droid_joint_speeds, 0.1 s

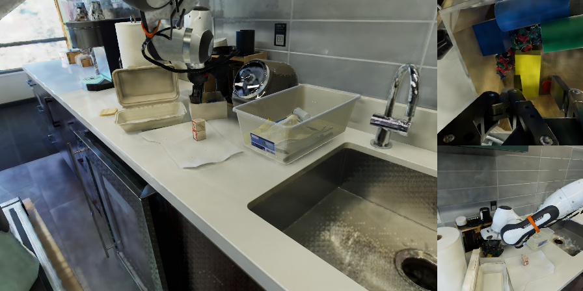R joints -8 59 39 -84 -33 143 -94, 695 330 32, 13 26 -96, -75 -61 -27, 38. Camera 77 -441 370, 60 65 -46, 72 -70 -5

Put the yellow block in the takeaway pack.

[0.01, 0.00, -0.01, 0.01, 0.01, -0.01, 0.00, 0.57]
